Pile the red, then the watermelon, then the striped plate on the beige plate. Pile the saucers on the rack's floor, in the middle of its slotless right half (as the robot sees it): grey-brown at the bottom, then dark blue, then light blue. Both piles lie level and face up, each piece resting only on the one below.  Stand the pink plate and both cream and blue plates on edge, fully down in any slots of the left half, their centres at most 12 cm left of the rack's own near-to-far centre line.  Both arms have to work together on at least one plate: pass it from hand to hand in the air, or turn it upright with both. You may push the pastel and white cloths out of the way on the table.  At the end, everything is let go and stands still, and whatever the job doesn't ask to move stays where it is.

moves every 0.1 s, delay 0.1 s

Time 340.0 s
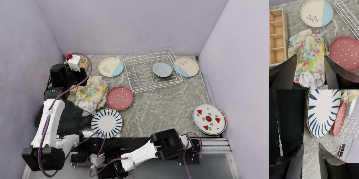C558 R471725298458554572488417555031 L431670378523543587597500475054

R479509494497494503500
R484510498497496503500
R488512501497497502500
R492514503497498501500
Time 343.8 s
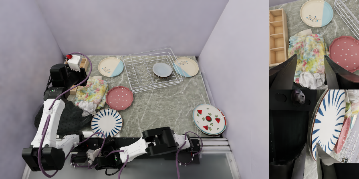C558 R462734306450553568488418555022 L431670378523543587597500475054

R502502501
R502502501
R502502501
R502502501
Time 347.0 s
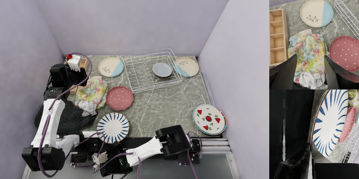C558 R475726297455564562483426565006 L431670378523543587597500475054

R546452520515520508495
R546451526517520509495
R545452530518519509495
R545455534518519508495
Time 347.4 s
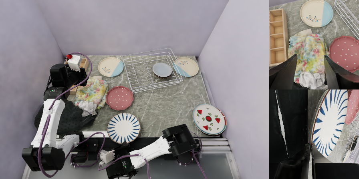C558 R488722297467566567496428569006 L431670378523543587597500475054

R545458537519518506495
R543460539519517505495
R543462542519516504495
R543462545519515503495
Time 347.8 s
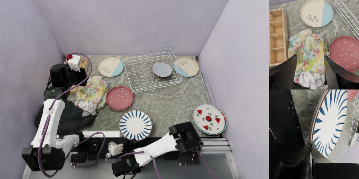C558 R501719302479565573511428568006 L431670378523543587597500475054

R543463545519514501495
R543463545518513500495
R543465544518513499495
R543466544517512497495
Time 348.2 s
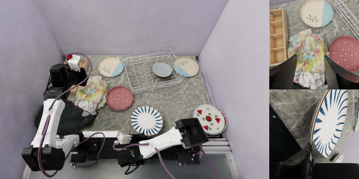C558 R514716310493564576527428564006 L431670378523543587597500475054

R544467543516511496495
R545468542515511494495
R545469540514510493495
R547469538513511492495
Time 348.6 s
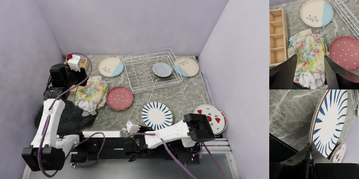C558 R526713318507564577541428556006 L431670378523543587597500475054

R548471537512511490495
R547472534511510490495
R549473533510510488495
R551474531509510487495
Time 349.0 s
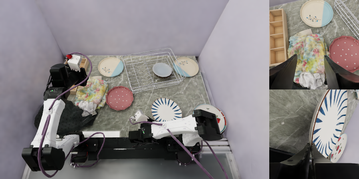C558 R538711326520563575552428547006 L431670378523543587597500475054

R548475528508509487495
R551475526507509486495
R552476524506509485495
R548477522505507484495
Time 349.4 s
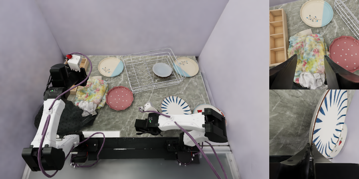C558 R550709332533564570561430535006 L431670378523543587597500475054

R551477520503508483495
R553477518502509482495
R549478516502506482495
R552479514501507482495
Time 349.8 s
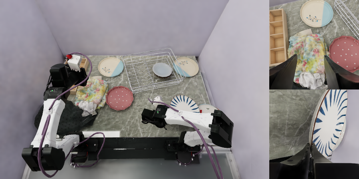C558 R562707335545564562567430523006 L431670378523543587597500475054

R554480512499508481495
R548480512500506482495
R550481511500507483495
R549483511499507483495
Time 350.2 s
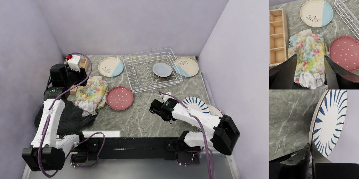C558 R575707336557565550569429514006 L431670378523543587597500475054

R545483512500506484495
R549484511499508483495
R550485511499507483495
R546484512499506483495
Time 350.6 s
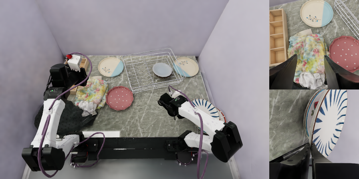C558 R587707337565565538569428504006 L431670378523543587597500475054

R545484511499506483495
R539483511498503483495
R533483511499501483495
R524488510500499484495
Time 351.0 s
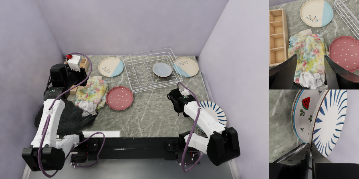C558 R597708337570565528569427497006 L431670378523543587597500475054

R517491509500496484495
R513494509501496485495
R513491509501496485495
R513489509501497485495
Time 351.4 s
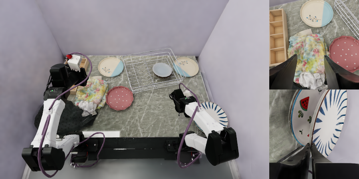C558 R599711337571565527568427497006 L431670378523543587597500475054

R513489508500497485495
R513491508500497485495
R514492507499497484495
R514491507499497484495
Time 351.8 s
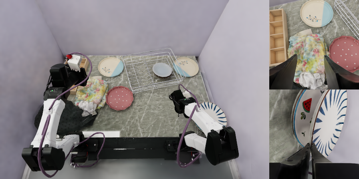C558 R599714337571565528568427497006 L431670378523543587597500475054

R513488507500498485495
R513484507500498485495
R513483507500498485495
R514482506500498485495
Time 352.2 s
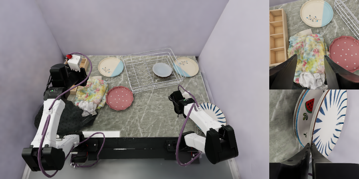C558 R599716337571565528568427498006 L431670378523543587597500475054

R514482506500498485495
R514482506500498485495
R513483506500498485495
R513483505501499485495
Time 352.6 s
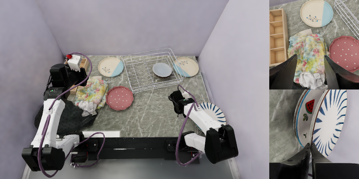C558 R599716338571565528568426500006 L431670378523543587597500475054

R513483504502500486495
R512483503503501488495
R510485502503501490495
R508488501503501492495
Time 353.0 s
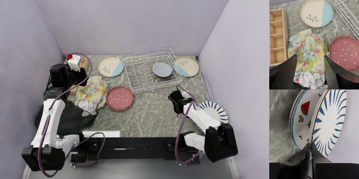C558 R601714339574561528563422502006 L431670378523543587597500475054

R506491501503501494495
R504493501503501496495
R502496500
R500498500
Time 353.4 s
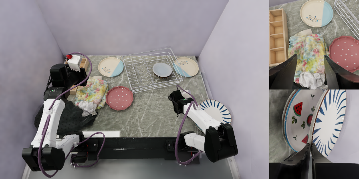C558 R602712339578555529558418500006 L431670378523543587597500475054

hold
hold
hold
hold
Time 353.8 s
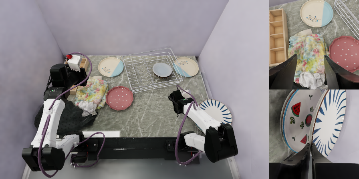C558 R603711339579555529557418500006 L431670378523543587597500475054

hold
hold
hold
hold
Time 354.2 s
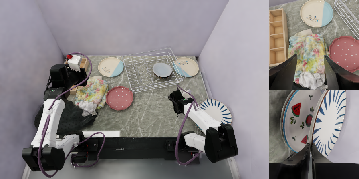C558 R602711339578555530557418498006 L431670378523543587597500475054

hold
R499507499499500502495
R499513498499500503495
R499519497498500504495
R498525497498500505495
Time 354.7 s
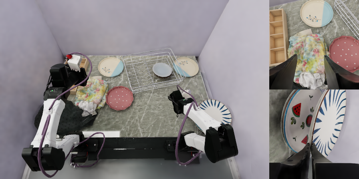C558 R602712339578554530558418498006 L431670378523543587597500475054

R498527497498500505495
R497527499498500505495
R497525500498499505495
R497523500498499505495
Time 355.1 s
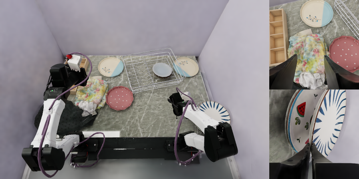C558 R603716338578555530558418498006 L431670378523543587597500475054

R497521500498500505495
R497521500497499505495
R497520499497499504495
R497520498497499505495
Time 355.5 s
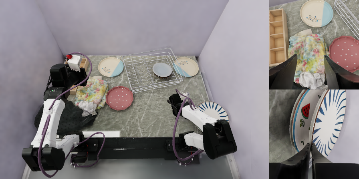C558 R602719339578554531558419497006 L431670378523543587597500475054

R497519498496499504495
R498517498496500504495
R497515498496500504495
R498513498497500504495
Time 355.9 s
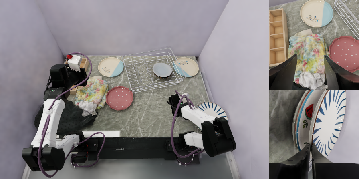C558 R602722339578554530558418497006 L431670378523543587597500475054

R498512497497500505495
R498511497497500505514
R498511496497500504509
R498511497497499504507
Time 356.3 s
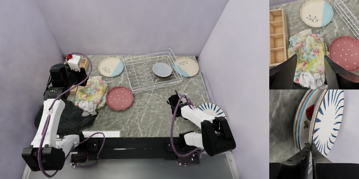C558 R602722339578555530558419497012 L431670378523543587597500475054

R497510497497499504500
R497508498498499504500
R497506499498500504500
R498504500499500503500
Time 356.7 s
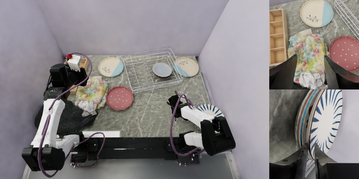C558 R602724338577556530559419499015 L431670378523543587597500475054

R498503500
R498501501
hold
hold
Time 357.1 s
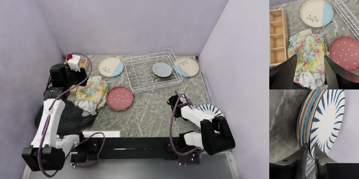C558 R602725338576558529560420500015 L431670378523543587597500475054

R497498501
R495497501
R491493501
R488490501
R483484503
R481480503
R477483504503503505500
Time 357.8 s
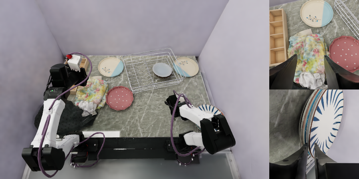C558 R599723338575558530561421502015 L431670378523543587597500475054

R475489502504505508500
R467495502505508515500
R458499503506509520500
R451501505507510524500
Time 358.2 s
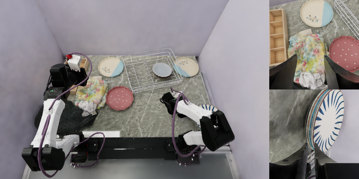C558 R591719341572562531566425497015 L431670378523543587597500475054

R448502504507511526500
R448503503507512527506
R447502503507512527505
R447502504506511527507
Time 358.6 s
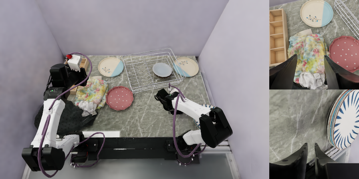C558 R577720344558574533581442486017 L431670378523543587597500475054

R445501505506511527500
R445501506506511527505
R443501508507511528500
R442500509508511529505
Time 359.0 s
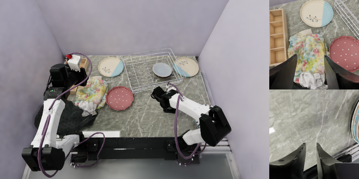C558 R563721346543584534590463477023 L431670378523543587597500475054

R439500512509511530500
R437498514509510530505
R436497515509510530500
R435496516510510531505
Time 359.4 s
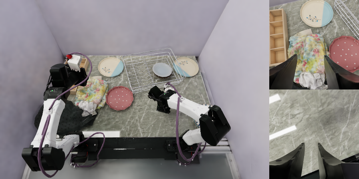C558 R550722348527589537593486467028 L431670378523543587597500475054

R434495517510510531500
R434494517510510532500
R434495517509510531500
R435495516509510531500
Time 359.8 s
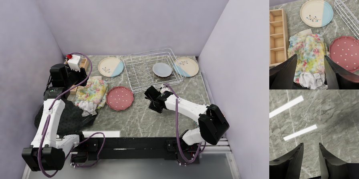C558 R535722352508589544591511460032 L431670378523543587597500475054

R435496515509510531500
R436496514509509531500
R440497512508509530500
R453497509506507524500
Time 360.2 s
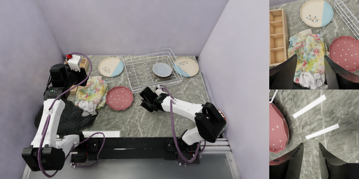C558 R519722356491585552582536455032 L431670378523543587597500475054

R459495508505506522500
R463494508505505520500
R470495505503503516500
R475502504502502512500
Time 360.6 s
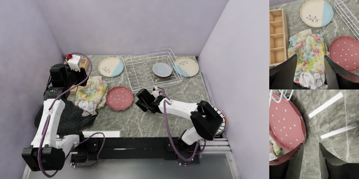C558 R510722359481579558572551453032 L431670378523543587597500475054

R479506504501501508500
R481509503500500506500
R484509502500499505500
R485505502500499505500
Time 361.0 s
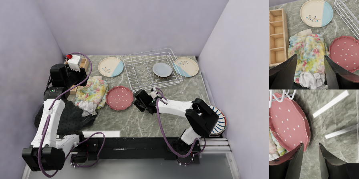C558 R506725361479578559569554452032 L431670378523543587597500475054

R485502502501499506500
R485503502500499505500
R485504502500499505500
R485504501500499505500
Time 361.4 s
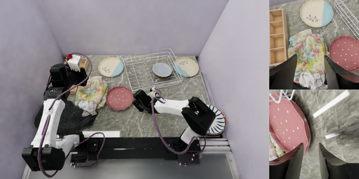C558 R505728362479578559569554452032 L431670378523543587597500475054

R486500501501499506500
R486496501501499506500
R487495500501499506500
R489496499500499505500
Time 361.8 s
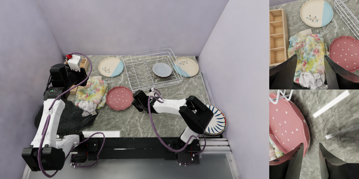C558 R504729362479578559569555452032 L431670378523543587597500475054

R489496498500499505500
R490496498500499504500
R491497498500499504500
R493498498500499503500
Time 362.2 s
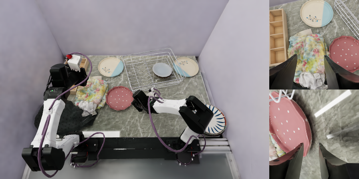C558 R503729362477577559568556453032 L431670378523543587597500475054

R495499500
R498499500
hold
hold
